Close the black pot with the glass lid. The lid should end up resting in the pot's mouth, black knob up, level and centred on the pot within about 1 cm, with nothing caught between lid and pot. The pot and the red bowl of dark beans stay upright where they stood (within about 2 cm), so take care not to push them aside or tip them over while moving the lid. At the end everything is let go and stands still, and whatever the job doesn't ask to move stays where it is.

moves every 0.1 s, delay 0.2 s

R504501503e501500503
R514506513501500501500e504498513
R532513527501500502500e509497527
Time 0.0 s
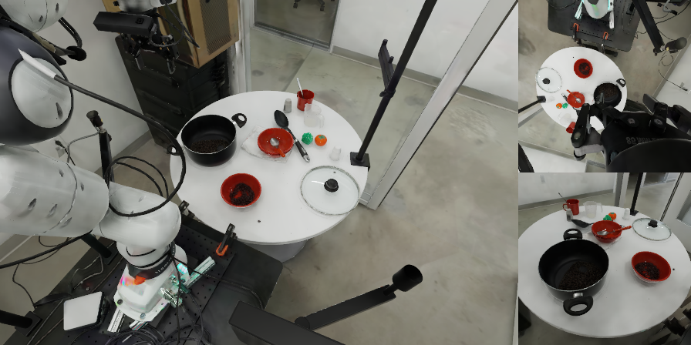C552 R426616427498600493403499523088e419545313

R555523543502500503500e516497545
R581535557502499504500e525498563
R606547565503499504500e537503578
R583537551501499503500e532504564
R597547549501499503500e541510569
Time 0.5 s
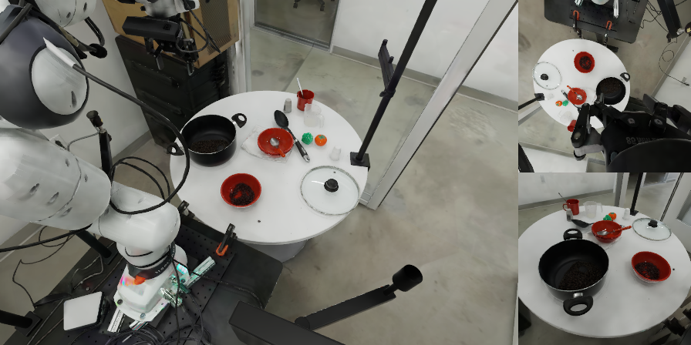C552 R440623437495600497403496524088e422545321

R615558545503499501500e551519571
R591543535503498500500e540516554
R613560527502499500500e553526557
R632577516502499499500e566536557
R603560513502499499500e553531544
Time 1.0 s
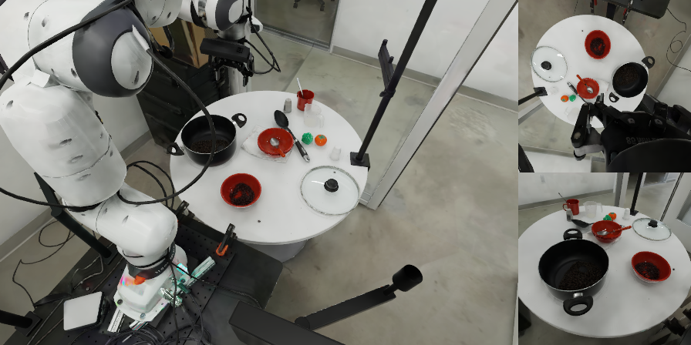C552 R482645450491600500404491525088e439550344

R620577499502499498500e564542543
R630591484502498497500e571552538
R600568487502498497500e555542527
R609582470501498497500e562551523
R610589457500498496500e564558516
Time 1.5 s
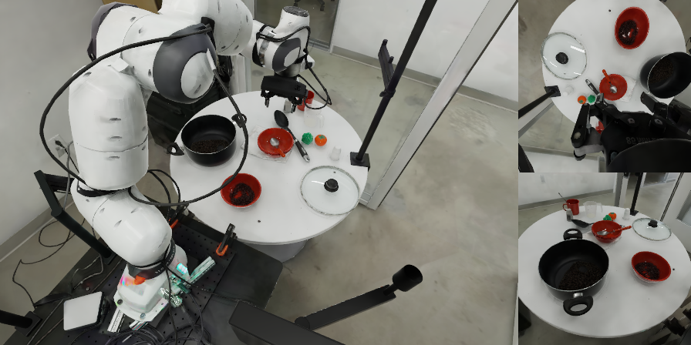C552 R521672447492600502404492526088e457560357

R583566469500497496500e548546511
R583574457499497496500e550552506
R578574452499497495500e547554502
R574574447499496495500e544554498
R563566450499497495500e538549496
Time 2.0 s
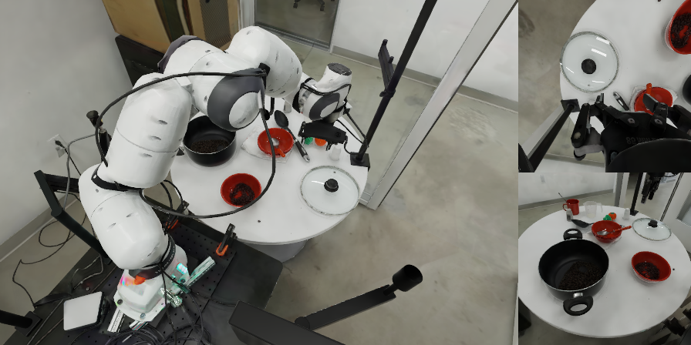C552 R556705427496600501403495526088e479579361

R546547465499497496500e528538496
R529525486499497497500e516524499
R517506501500497497500
R512496508500497498500
R509494508500497498500
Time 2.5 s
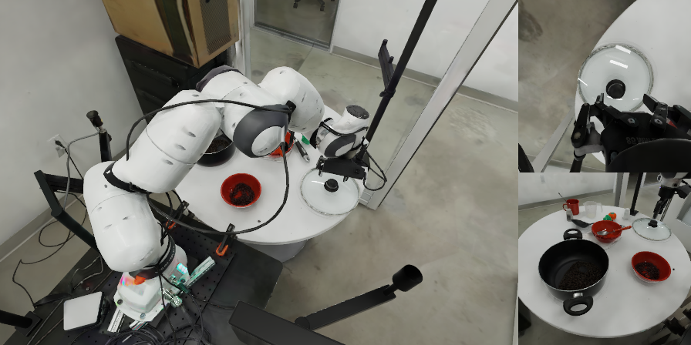C552 R571724411498600500403498525088e489591359

R507495505
R506497503
R504499502
R503500501
hold
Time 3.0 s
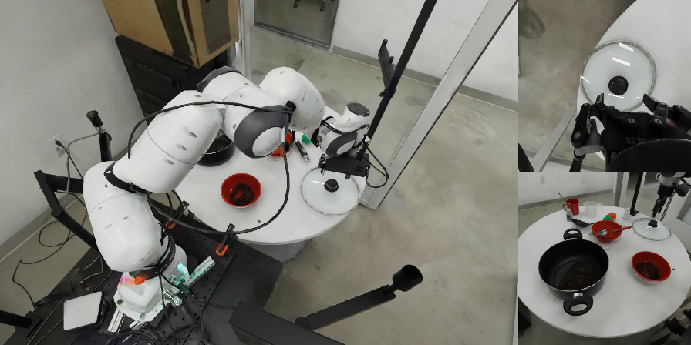C552 R573722413500600500403500523088e489592360

hold
hold
hold
hold
hold
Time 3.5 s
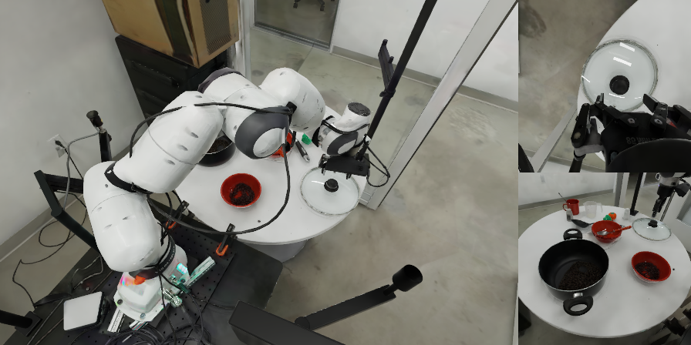C552 R573723413500600500403500522088e489592360

R499511498
R498522497
R499530496
R501534497
R504528499
R506520500502501498500
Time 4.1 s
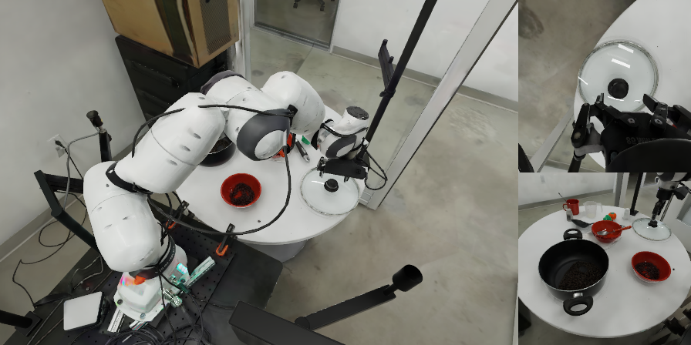C552 R571729412498600498403498522088e490595360

R507511501502501497500
R508505501502501497500
R507501500502501497500
R507500500
R506501500502501498460
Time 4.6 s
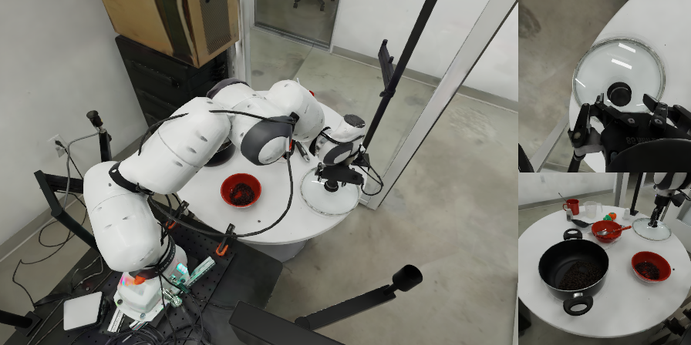C552 R571734412498600499403498522088e492599361

R506501499501501498460
R504501499501501499460
R503501499501500499460
R501501500501500499460
R500501500501500500460
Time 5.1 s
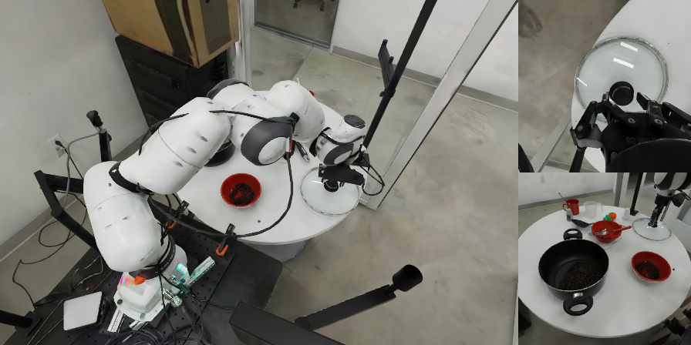C552 R573734412499600499403500523062e492599361

R499500500500500500460
R498500500500500500460
R498500500500500500460
R498500500500500500460
hold
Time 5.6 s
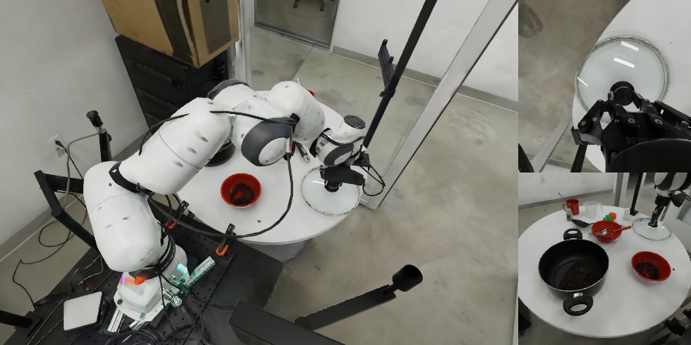C552 R573734412500600500403500523046e492599361

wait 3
R496494500
R493488500
R485473500
R477458500
R467439502
R461422505
R468431503
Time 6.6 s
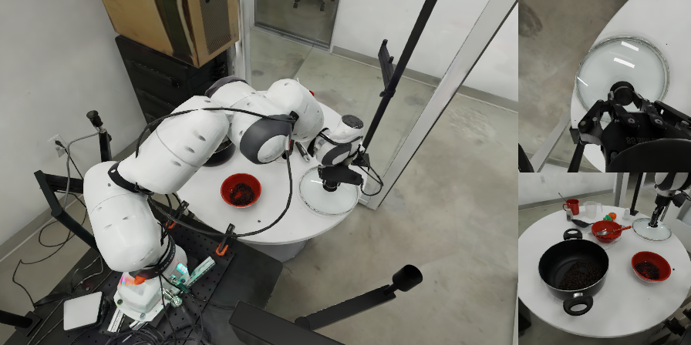C552 R570731412500600500402500522046e490594360

R460430504
R453433504
R448440506498502502490
R446446508498502502490
R447450508498502502490
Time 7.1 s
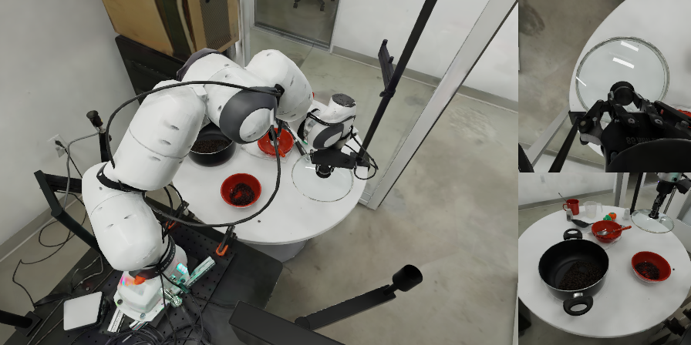C552 R560714416501600501402501521046e482580359

R461461503
R462467504
R461470506
R456471510
R465473508
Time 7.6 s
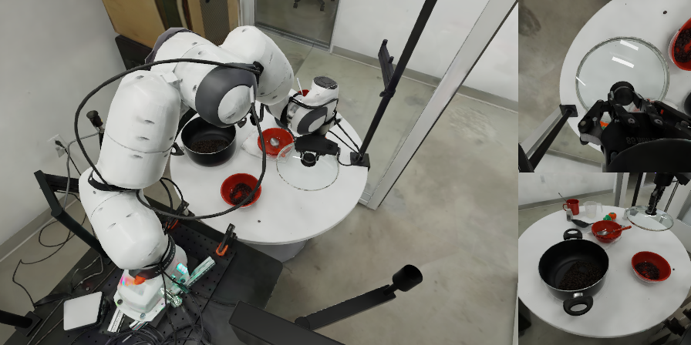C552 R544704422500600501402499521046e472570358

R464474510
R463475511
R459476514
R468478510
R467479512
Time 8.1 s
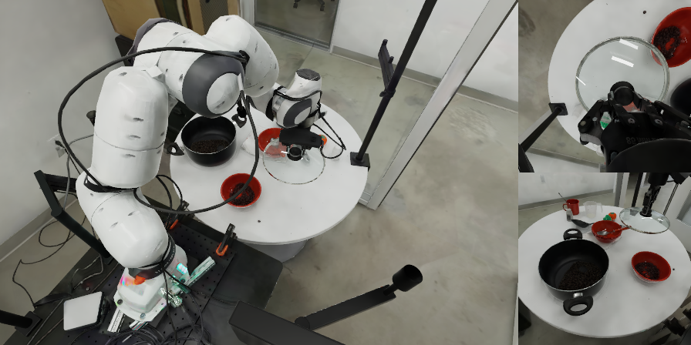C552 R530702428498600500402498522046e466566359

R466480513
R462480515
R470480512
R468481513
R467481514
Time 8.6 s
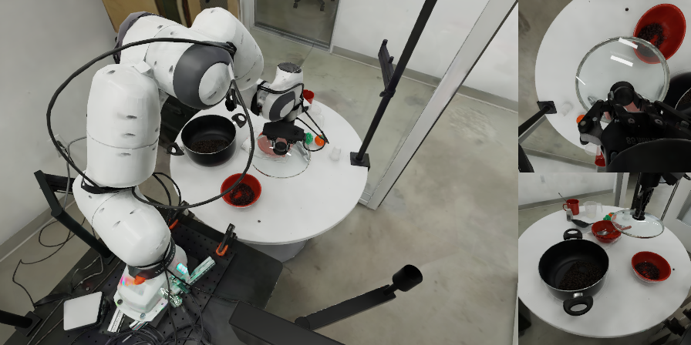C552 R516701434497600500402498522046e461564360

R463482516500502497490
R471482512
R469482513
R468482514
R464482517
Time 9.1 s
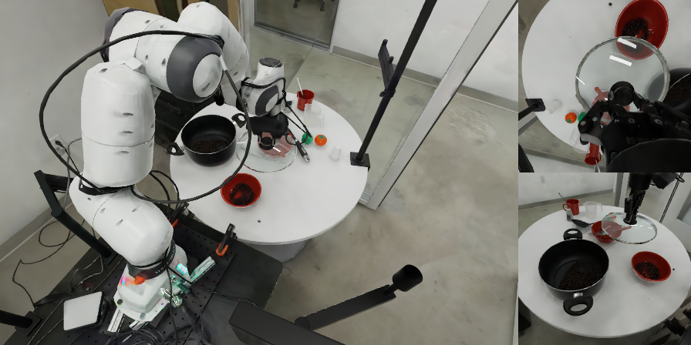C552 R505701440498600500402498522046e457562362

R472482513
R470482514
R468483515
R464483517
R472483513
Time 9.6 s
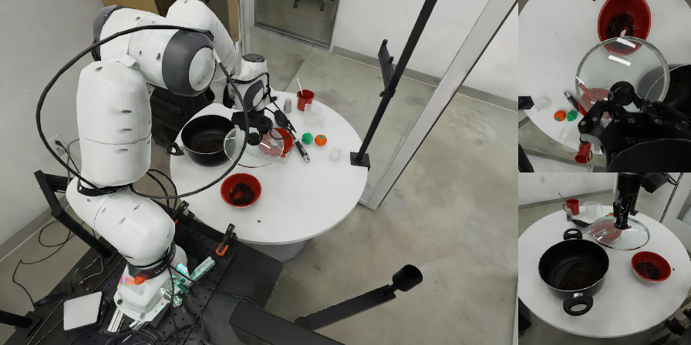C552 R491701447498600500402498522046e453562364

R470483514
R469483515
R465484518
R473484514
R471485516
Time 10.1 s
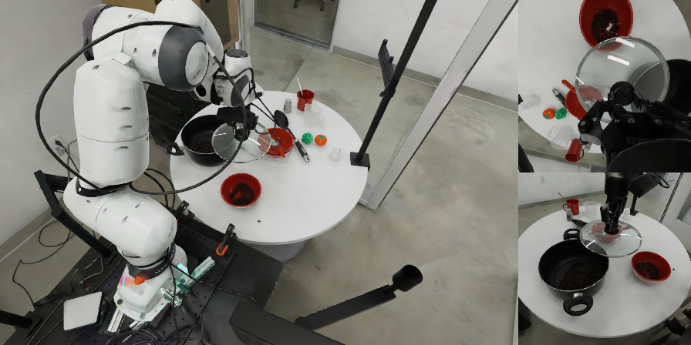C552 R479701452498600500402498522046e449562366

R470485517
R466486521
R474486518
R472487521
R471488523
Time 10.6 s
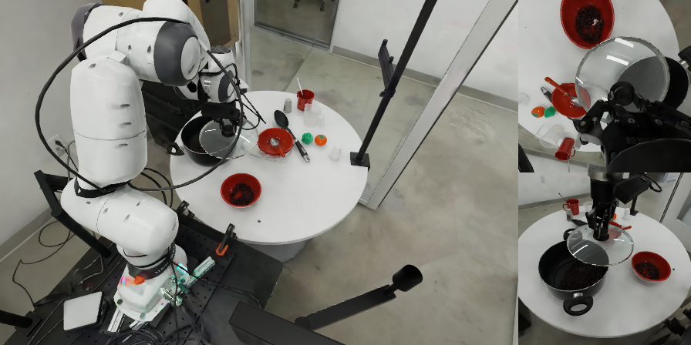C552 R464701458498600500402498522046e445562368

R469488525
R475489522
R478490520
R482490518
R485490516
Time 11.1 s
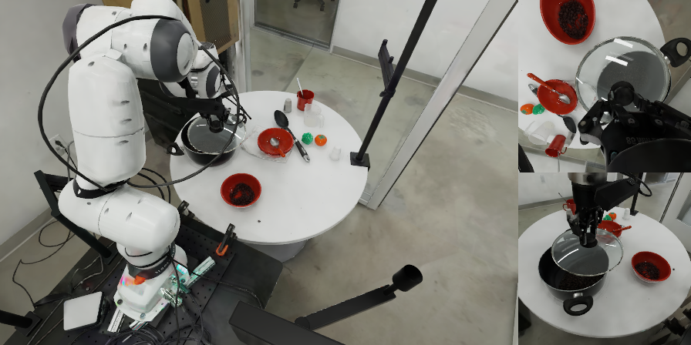C552 R453700463499600501402498522046e441563370

R487489515
R489488514
R492488512
R493488511
R494488510
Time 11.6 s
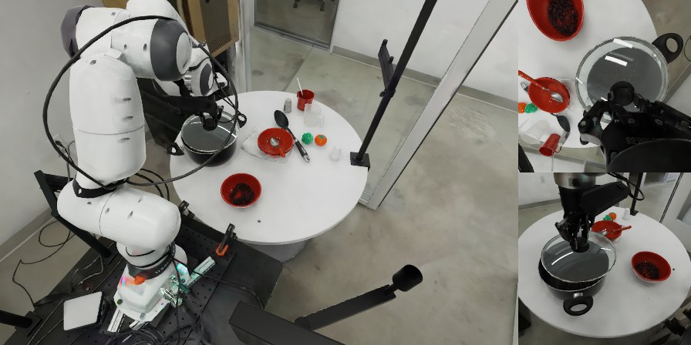C552 R446701467498600502402498522046e439564372

R494488510
R494488510
R496488509
R499488508
R501488506
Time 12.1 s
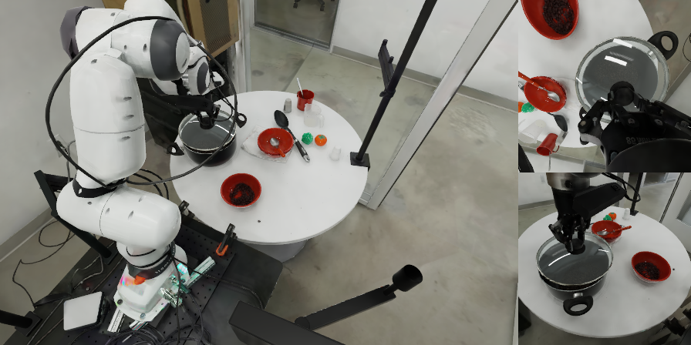C552 R443701468498600502402498522046e439565373

R502488506
R502488505
R502487505
R502489505
R501492503
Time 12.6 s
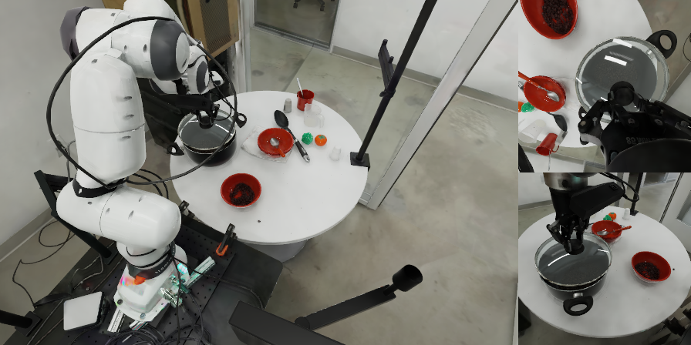C552 R443700469499600501403499523046e438565374

R500495500
R500498498
R500500497
R500500497
R501500498
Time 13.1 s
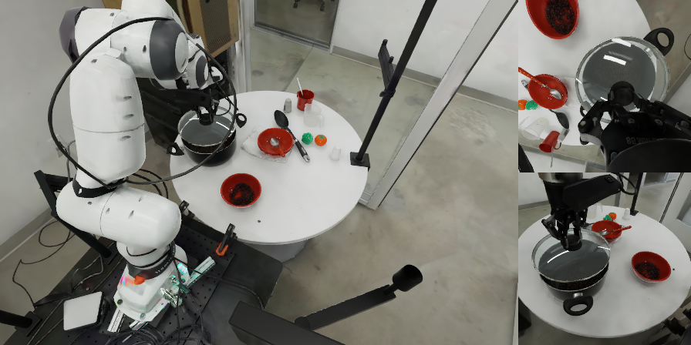C552 R443698471500600500403500523046e438565374

R501500498
R501500498
R501500498
R501500498
R501500498
R500500498
R500509501
R500516503
R500517505
R499520506
R499521508
R498517509
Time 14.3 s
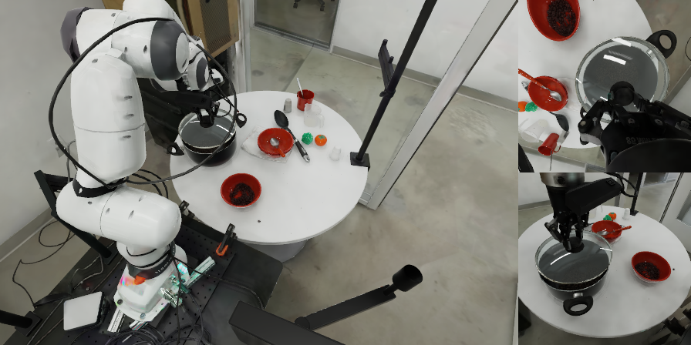C552 R444701469500600498403501523046e438566375

R499514509
R499511510
R499509510
R499509510
R499509510
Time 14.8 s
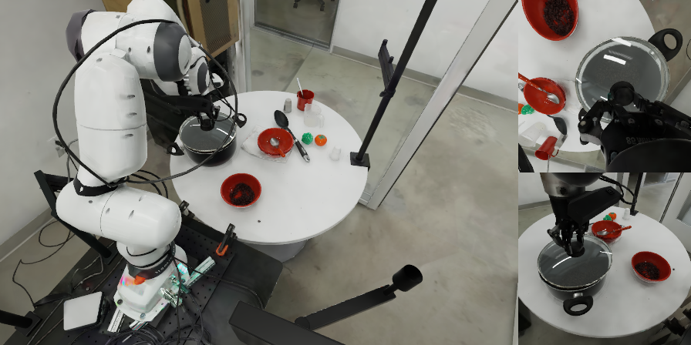C552 R443704469500600498403501523046e439567376

R499509510
R499509510
R499509510
R499508510
R499508510
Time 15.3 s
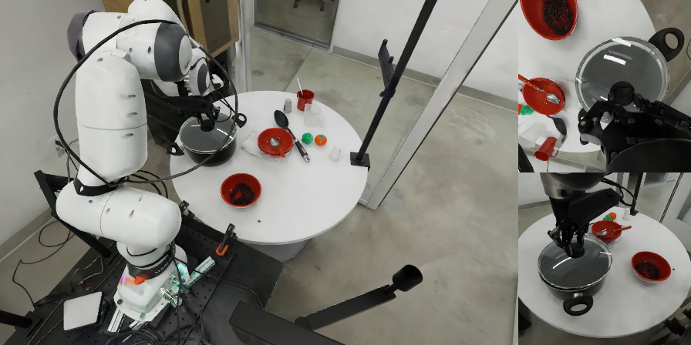C552 R443705469500600498403501523046e439568377

R499509510
R499509510
R499510508
R500509507
R500509506
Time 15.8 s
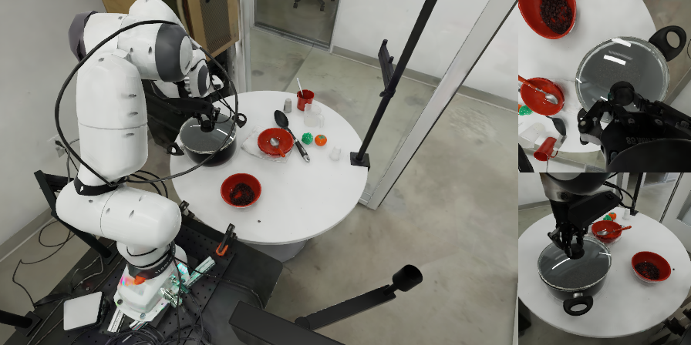C552 R443707469500600499403501523046e439568377

R500509505
R500508506
R499506506
R499505506
R499504506
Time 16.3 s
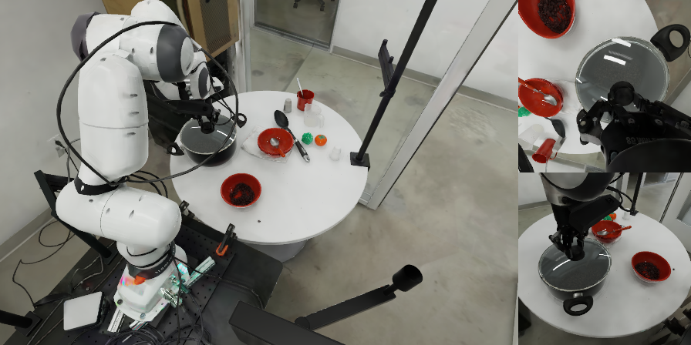C552 R443708469500600499403501523046e439569378

R499504506
R500504506
R500504505
R500504505
R500503504
R500503503
R500502501
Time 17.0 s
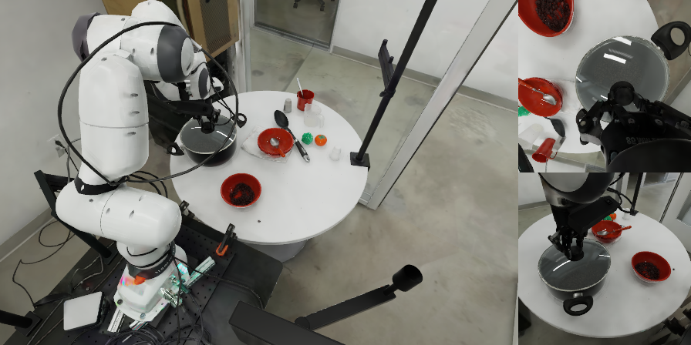C552 R443709470500600500403500523046e439570379

hold
R500499498
R500499498
R500499498
R500499498
R500499498
R500499498
R500499498
R500499498
R500499498499499500520
R500499498499499500520
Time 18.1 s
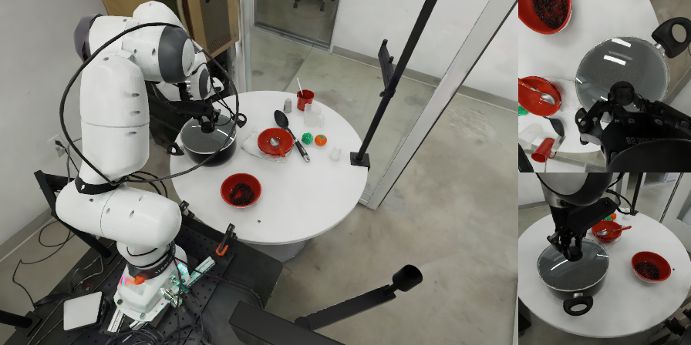C552 R443710471500600500403500523046e439570379

R500499498499499500520
R500500497499499500513
R499501497500499500505
R499501497
R499501497
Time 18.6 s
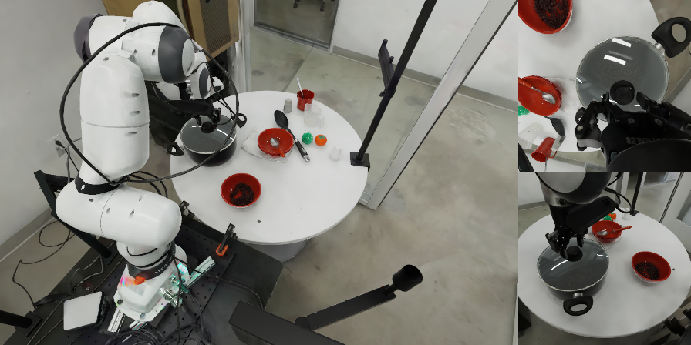C552 R443709471500600500403500523066e439570379

R499501497
R499501497
R500501497
R500501498
hold
R500493500501500501522
R500486501501500501522
R500468501501501501519
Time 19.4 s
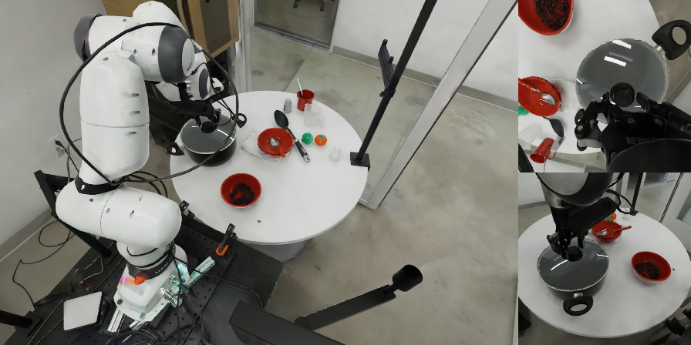C552 R443710470500600499403501522069e439570378

R500453500500501501510
R499441497
R498435496
R497446495
R497460495
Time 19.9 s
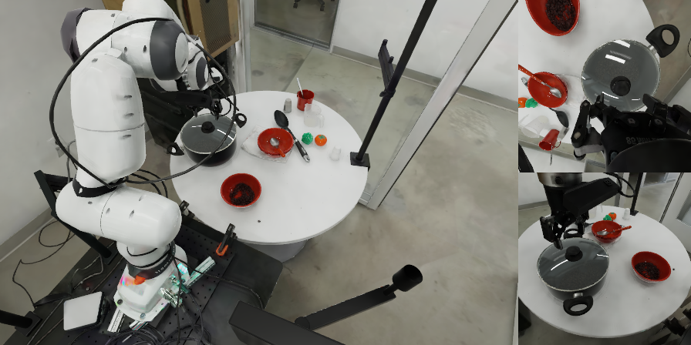C552 R444694472502600501402502522088e437564373

R497480495499501503500
R497494495498501503500
R498502496498501503500
R498504497498501503500
R498503499499501503500
